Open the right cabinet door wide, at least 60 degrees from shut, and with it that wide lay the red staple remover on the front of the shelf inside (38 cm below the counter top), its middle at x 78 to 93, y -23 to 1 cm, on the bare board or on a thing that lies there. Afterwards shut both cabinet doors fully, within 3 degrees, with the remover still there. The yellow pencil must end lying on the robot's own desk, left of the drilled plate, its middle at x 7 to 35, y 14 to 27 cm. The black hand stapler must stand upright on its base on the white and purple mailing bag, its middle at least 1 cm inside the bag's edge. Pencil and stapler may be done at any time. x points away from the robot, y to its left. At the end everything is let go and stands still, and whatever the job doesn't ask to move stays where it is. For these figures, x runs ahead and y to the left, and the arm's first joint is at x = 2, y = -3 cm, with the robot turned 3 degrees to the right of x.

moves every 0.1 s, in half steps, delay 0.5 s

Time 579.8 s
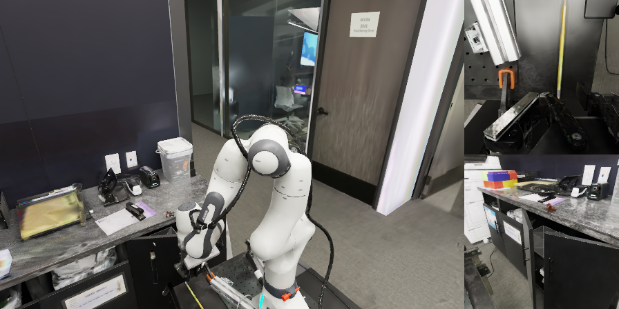C524 R456733461500600500418500442031e525577438

hold
R483504523503504503470
R463508548504510506470
R455512556503512508472
R445518565502516511482
R440522567499518513492
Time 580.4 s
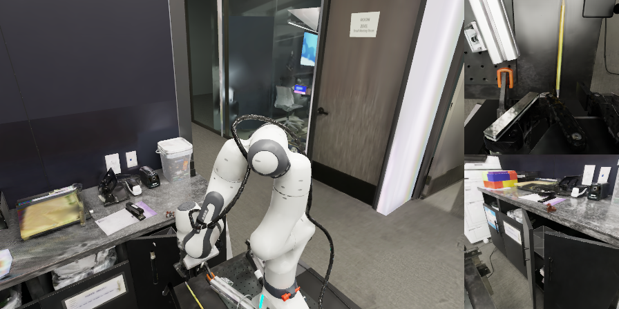C524 R456732461500600500418500442031e524578440

R433524569501520515500
R443520553499516513500
R440520550499516513500
R436520551499516513500
R429518557501518513500
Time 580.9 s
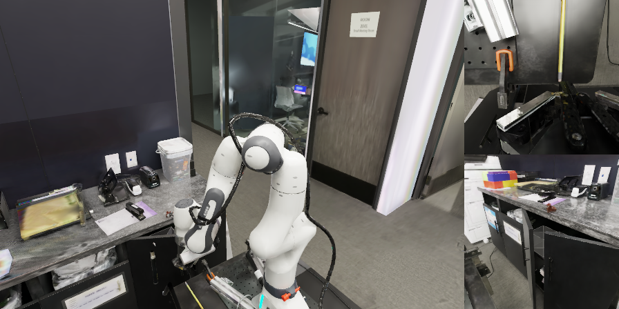C524 R450733471497600503416499446000e521579448

R440516546501514513500
R439518547501514513500
R436520551501516513500
R430520559503518514500
R440518546501514513500
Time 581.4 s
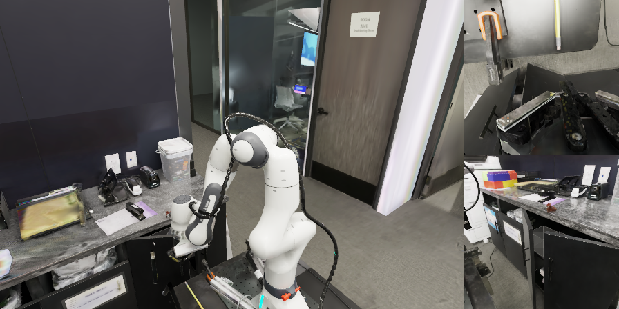C524 R440735485491599505411495454000e516583461

R441522548501514513500
R440524552501516513500
R435526563503518516500
R443524549503514514500
R446532552505510515500
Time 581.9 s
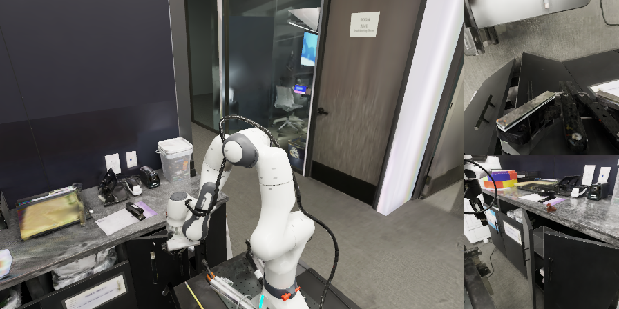C524 R431737497486599508408490461000e511588468

R449538555507508515500
R448544564508508518500
R457540550505506515500
R462548550507504515500
R465554553509502516500
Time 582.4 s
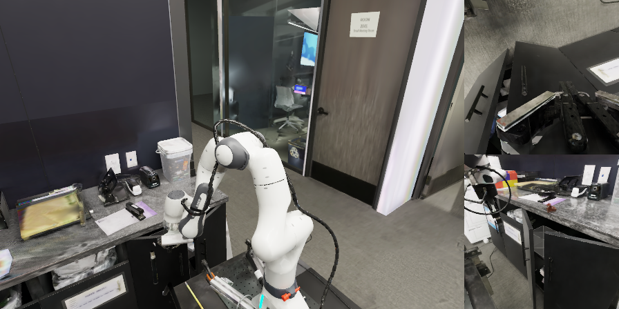C524 R422740509481597512406485469000e505594473

R468556556511502517500
R471554549509500516500
R473550543508498514500
R478540536507496511500
R481530533505496508500
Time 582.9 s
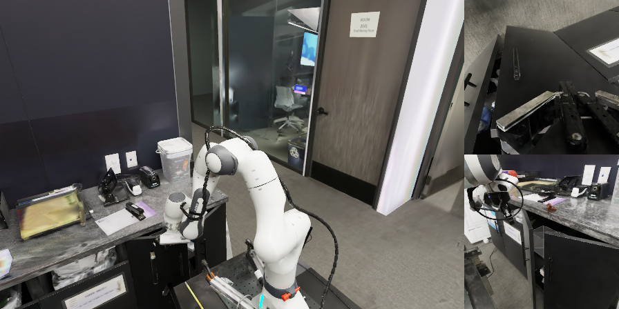C524 R417746522474595519407480470000e496602477

R483528534507494509500
R483528534509490510500
R480542548517484511500
R478556558525478512500
R480554548522478510500
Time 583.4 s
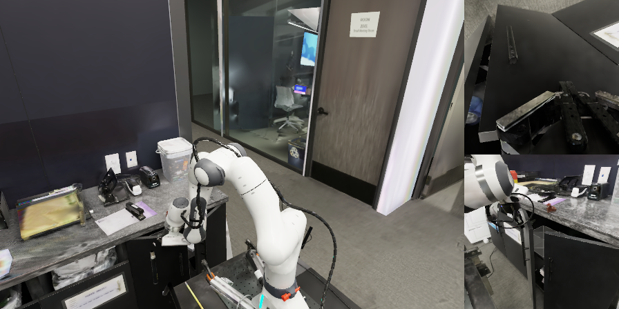C524 R414753533468591526408477468000e487611477

R473556548522478509500e446598496
R470552544521478506500
R476538536515482506500
R476530536512482502500
R476522534510484502500
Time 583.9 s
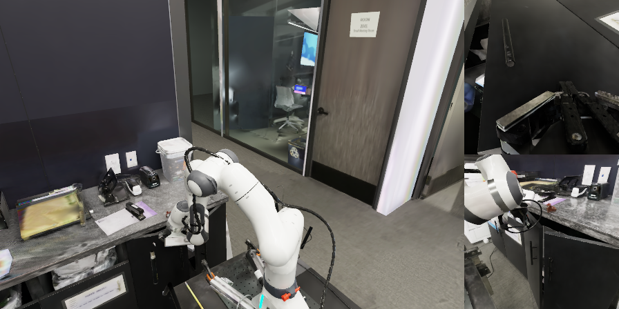C524 R412757543462586533412477459000e480620476

R477518532508484501500
R485514522504488501500e508524529
R487516517502490501500
R491516512500490500500
R490518509501490498500
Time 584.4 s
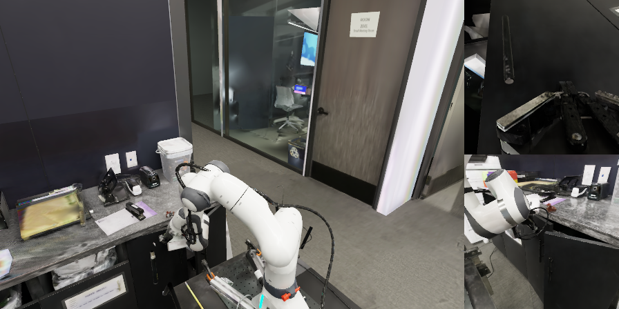C524 R408763550458582538417482448000e474631476

R492518510501490498500
R493518508501492498500
R493520508499492497500
R493518508499492497500e516510532
R493516508498494499500
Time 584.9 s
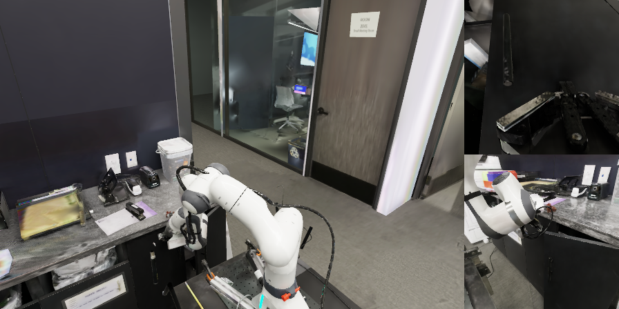C524 R406763556456581540419485443000e474635478

R500500500500500500500
hold
hold
hold
hold
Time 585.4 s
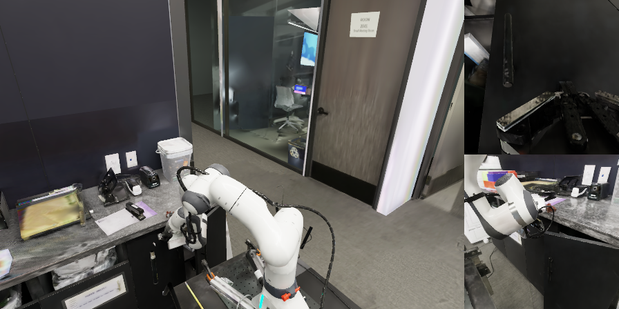C524 R405764557456581540421487441000e474636479

hold
R521480478
R542462456
R569434432497502501540
R591416406496502500540
R591420413484516498540
R582428424472528494540e574356492
R569438443464538493535e602358524
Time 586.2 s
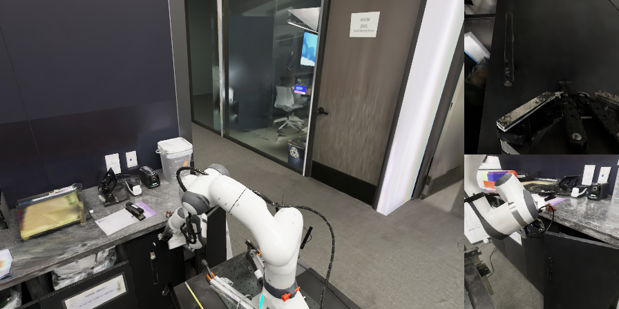C524 R405763557456580541421488440000e474634477

R559440456460542491526
R551436466460542493517
R550434470460542493508
R549436472460542493500
R549440474462542492500
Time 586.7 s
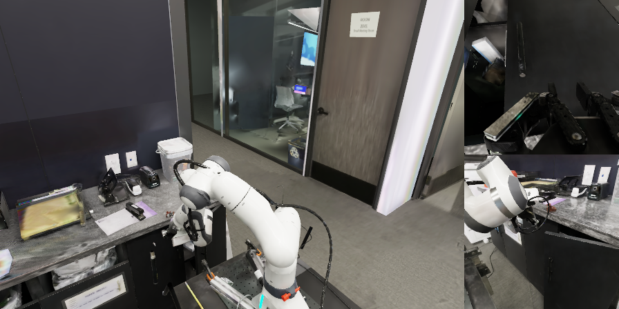C524 R416752549462583541415487448039e478620472

R548446475462542492500
R546454475462542492500
R545462478464542493500
R545466489467540492500
R555472506471542491500
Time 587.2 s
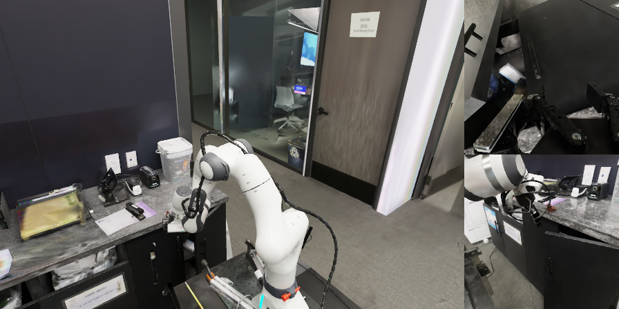C524 R422742549476593529404483476057e496604480

R564476518476544491500
R574486530478548490500
R580496537480552490500
R559500525486540492500
R558504526488540493500
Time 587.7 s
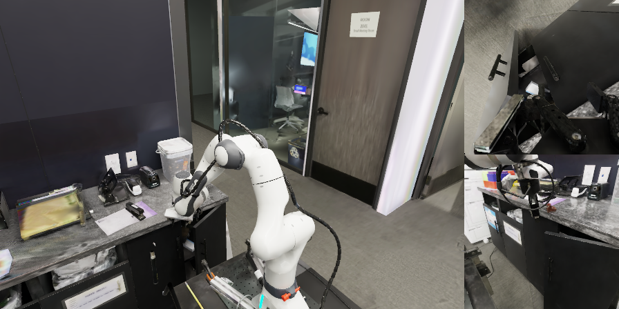C524 R431735549487598514401486507057e508598483

R560508529486542491500
R554522527486540491500
R546536526488536493500
R528558517493524497500
R514576508494516498500
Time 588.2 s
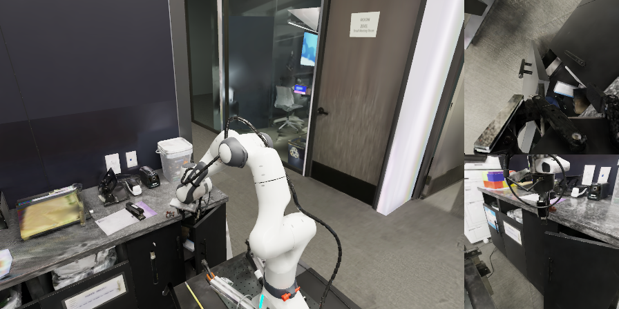C524 R443733557495600506406493533057e511598485

R504584501496510499500
R495588502500508500500
R492566505502508501500
R491542507504508501500
R507520503504500501482
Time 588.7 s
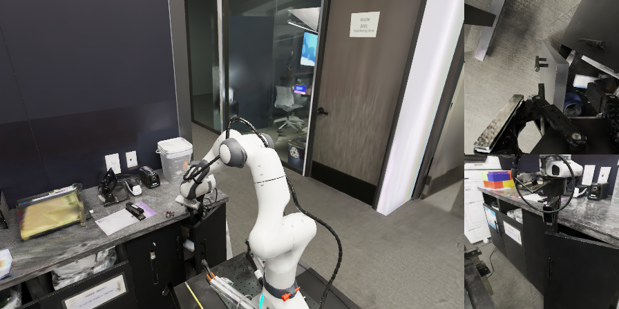C524 R452738561500600500412500548057e511600488

R522506498504494501482
R541502494504488501484
R556502489504482501494
R580500487504472501500
R598494484504464500500
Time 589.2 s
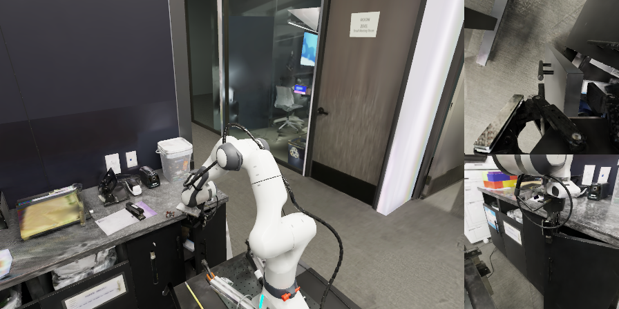C524 R452749560500600498413501549054e509606492

R590492483504468500500
R596490483503464499500
R598490484502460501500
R585490485504464501500
R590490494504462501500
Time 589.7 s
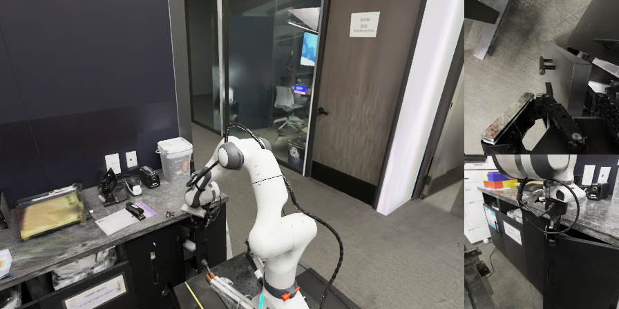C524 R460750561500600498408500539039e512605493

R595490498504460501500
R581490496504464501500
R584490504504462501500
R587490512504458501500
R569490509504464501500
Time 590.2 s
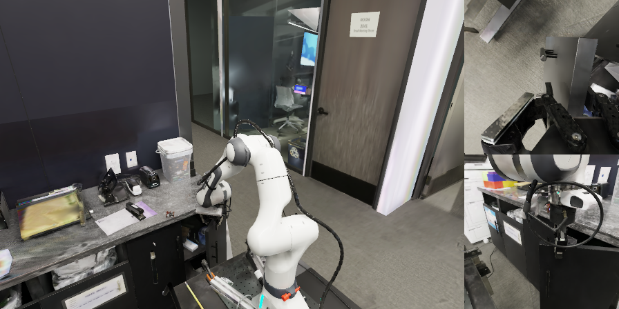C524 R475750562500600498402501518039e520602494

R574490520506462502500
R576492525506456502500
R558492518504466501500
R558492526504464500500
R559494535504460500500
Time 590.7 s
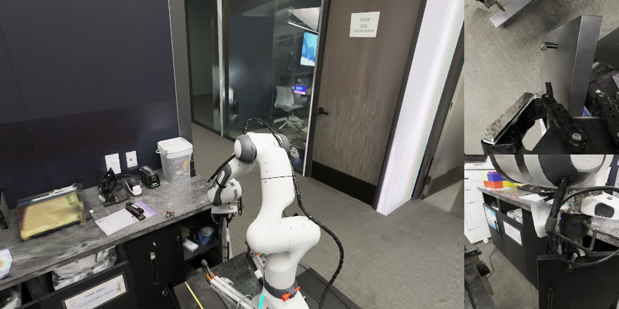C524 R490750565500600497400500494039e528600495

R552482539504460500528
R548470542502462501528
R525430529502474501526
R503392514500484500516
R471384502512486502507
